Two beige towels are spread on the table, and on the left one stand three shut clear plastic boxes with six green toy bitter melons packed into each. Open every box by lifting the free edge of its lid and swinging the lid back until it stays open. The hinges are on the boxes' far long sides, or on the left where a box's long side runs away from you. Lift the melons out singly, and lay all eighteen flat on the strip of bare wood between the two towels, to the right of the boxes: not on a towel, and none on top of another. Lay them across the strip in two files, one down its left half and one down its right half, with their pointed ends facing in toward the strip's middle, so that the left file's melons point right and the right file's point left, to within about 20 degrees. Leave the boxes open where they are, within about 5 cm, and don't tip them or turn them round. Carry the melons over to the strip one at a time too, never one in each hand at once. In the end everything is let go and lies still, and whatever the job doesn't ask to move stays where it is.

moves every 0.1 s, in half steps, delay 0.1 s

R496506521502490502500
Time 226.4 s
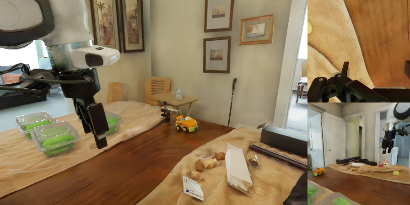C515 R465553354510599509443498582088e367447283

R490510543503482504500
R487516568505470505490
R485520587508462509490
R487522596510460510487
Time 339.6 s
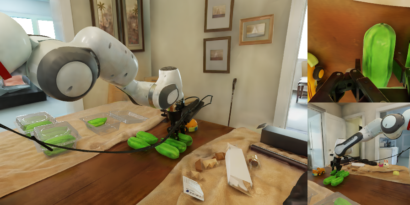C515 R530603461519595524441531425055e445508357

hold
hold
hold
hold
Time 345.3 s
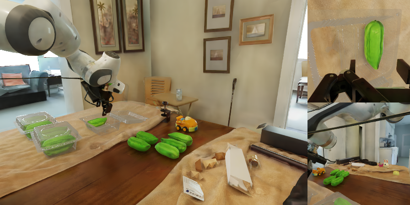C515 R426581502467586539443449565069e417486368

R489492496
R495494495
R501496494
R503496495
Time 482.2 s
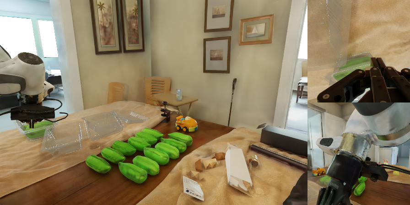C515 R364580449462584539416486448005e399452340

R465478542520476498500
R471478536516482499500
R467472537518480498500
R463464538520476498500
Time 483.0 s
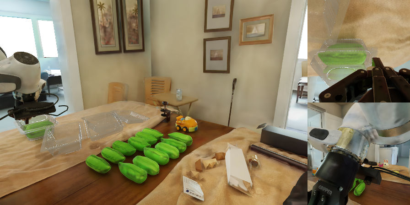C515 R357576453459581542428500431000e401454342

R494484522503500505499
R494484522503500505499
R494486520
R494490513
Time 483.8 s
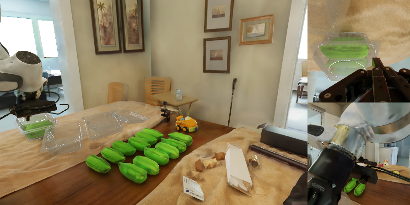C515 R357574456457579544428500431000e403455343

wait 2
R496520501502498502499
R495540503505500503499
R493562505505502505499
R494578509505504507499
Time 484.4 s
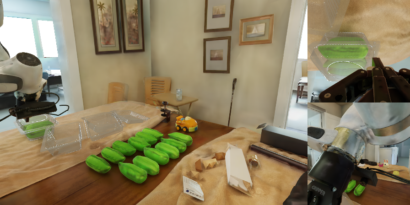C515 R356576456456578545429500429000e406457345

R494578511506504509499
R493572516506504509499
R493562518504504507499
R493556516503504505499
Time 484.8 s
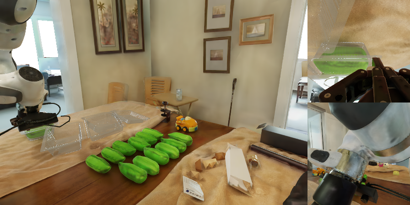C515 R355587456454576546429500429000e417467352

R491546516
R487538515
R485524517
R485516519
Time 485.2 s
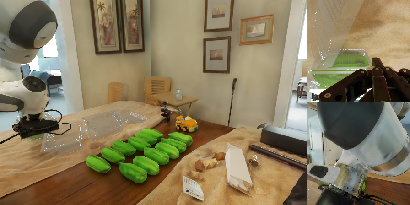C515 R354593458452574547429499430000e423476357

R484508520
R484506520
R487502515499502494499
R492498512499504494499
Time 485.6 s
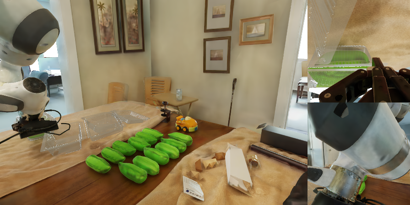C515 R351592461451573548429499430000e423478359

R498488509497504495499
R502476508497504495499
R506458511495506495499
R509442513495506495499
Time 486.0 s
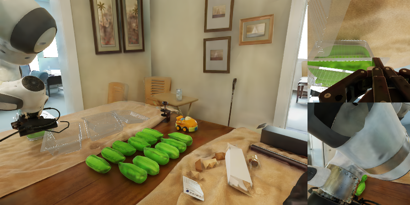C515 R349590463451572549429500429000e421477359

R517412523495506495499
R525386534495504493499
R545374544496504493499
R559370551496506493499
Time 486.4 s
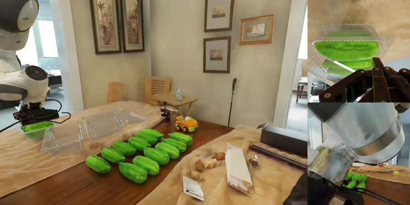C515 R351580468450572548430499429000e413468355

R575382559496506493499
R584402563495506495499
R582432563493506497499
R578456562494504499499
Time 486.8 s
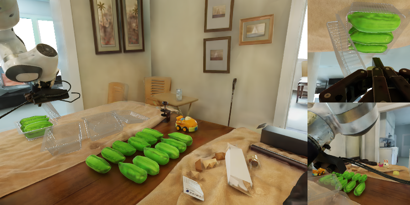C515 R361562479452573549429501429000e405460349

R567474560494504499499
R562488563494504499499
R559498570496504501499
R545506560
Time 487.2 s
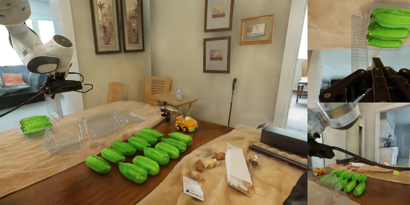C515 R374556487453574549429502430000e406461350

R533496532493506504499
R523482504491508504499
R506482487481518506514
R495484476471528510514
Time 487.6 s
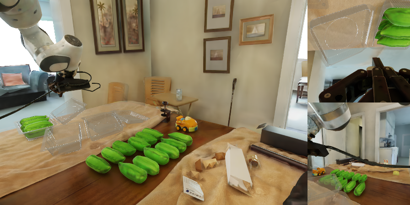C515 R380555492453574548428499431002e408463353

R486494472464536511523
R480500471461540510514
R478504474461542510524
R478506474461542510517
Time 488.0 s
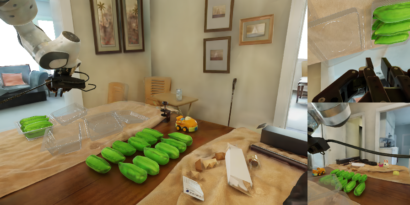C515 R378555490454578544419484444025e405462352

R482506473461544510521
R485506474463544507512
R485506474463546507520
R483506475463546507512
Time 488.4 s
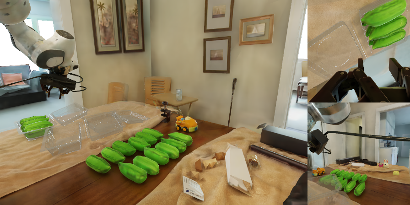C515 R374557487457582538411470465049e401461352

R483508475465546507515
R483508475464548505509
R483510477464548505510
R481510477464548505500
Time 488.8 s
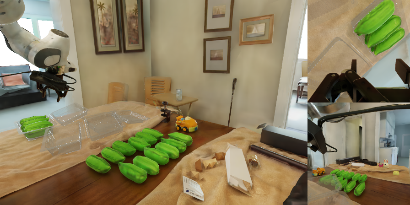C515 R371559484461586532408462490066e397461353

R481510477466548503505
R483510477466548503500
R482512479467550500500
R482514479467550500500
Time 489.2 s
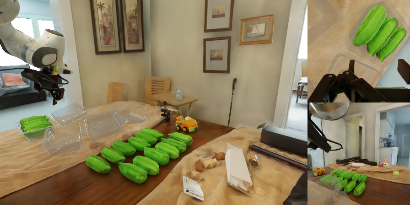C515 R368562481464590525410459517072e394461354

R482516479467550500500
R482516481469548500500
R487512488477538498500
R488512492481534498500
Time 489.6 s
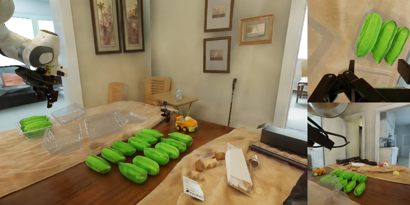C515 R365564478468593519417463542072e391461354

R491514494481532498500
R491516494481532498500
R491514496485526497500
R489514496485526497500
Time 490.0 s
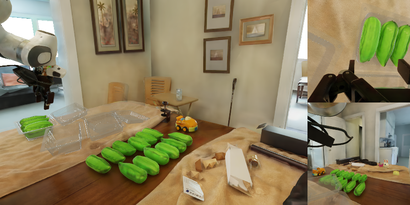C515 R363566477470594516424466556072e389462355

R489512496483528497500
R489510496485526497500
R494508499489520496500
R496506501493512495500
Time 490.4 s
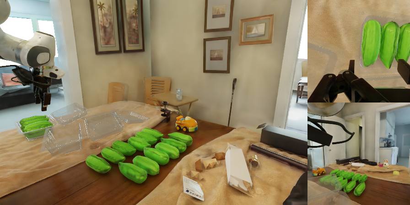C515 R362567476471595513431470565072e388462355

R498504502495508497500
R500502502497508496500
R500502502497506496500
R498502500497506496500
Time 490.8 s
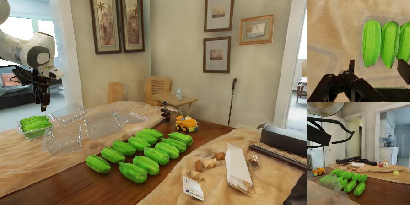C515 R362568476472595512432471567072e388462356

R496502501497504496500
hold
hold
hold
